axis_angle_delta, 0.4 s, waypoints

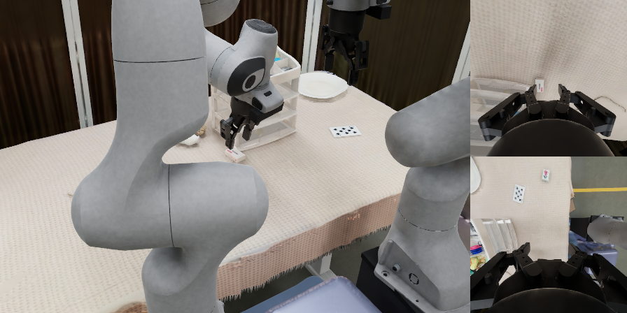R 326 -250 295, -3 0 -100, -100 -1 3, 85. L 459 -56 94, 22 6 -97, -34 94 -2, 51. Camera -454 363 734, 75 -34 -57, -41 -91 0

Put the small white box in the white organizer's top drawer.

left position: 1.4 -1.3 -2.4; rotation: 0.19 -0.10 -0.98 6.2; gripper: 5.1
